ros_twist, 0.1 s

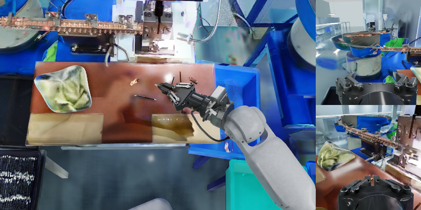R 500 -263 86, 79 49 -37, 53 -85 0, 6. L 534 307 158, 92 -29 -26, -31 -95 -1, 88. Camera 146 -63 866, 34 -20 -92, -37 -93 7

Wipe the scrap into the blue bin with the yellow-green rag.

right_twist: {linear: {x: 0.044, y: 0.107, z: 0.000}, angular: {x: -0.06, y: 0.06, z: 0.21}}
right_gripper: {position: 0.017}
left_twist: {linear: {x: 0.000, y: 0.000, z: 0.000}, angular: {x: 0.00, y: 0.00, z: 0.00}}
left_gripper: {position: 0.088}
